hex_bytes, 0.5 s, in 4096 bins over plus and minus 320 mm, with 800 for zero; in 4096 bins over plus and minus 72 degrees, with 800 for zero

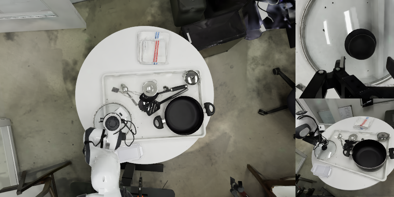R -214 1427 -70, -15 99 0, -99 -15 6, 68. Camera 1526, 0 100 4, 100 0 0

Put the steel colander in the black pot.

6E560A7B58947B340964E
